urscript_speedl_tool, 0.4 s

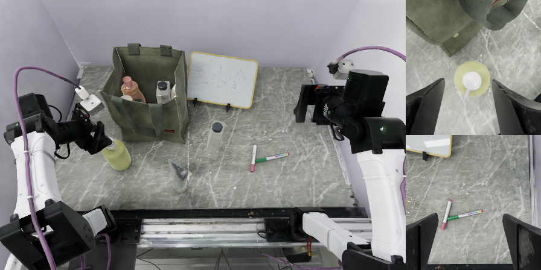R 330 533 410, -3 57 82, 100 0 3, 88. L -288 647 381, 53 61 58, 74 0 -68, 65. Camera 852, 3 86 51, 100 -4 0

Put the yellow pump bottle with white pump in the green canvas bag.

speedl(in_tool([0.000, 0.000, 0.000, 0.00, 0.00, 0.00]), a=5) # right
rq_move(8) # right
speedl(in_tool([-0.019, 0.002, 0.011, -0.02, 0.00, 0.01]), a=5) # left
rq_move(71) # left
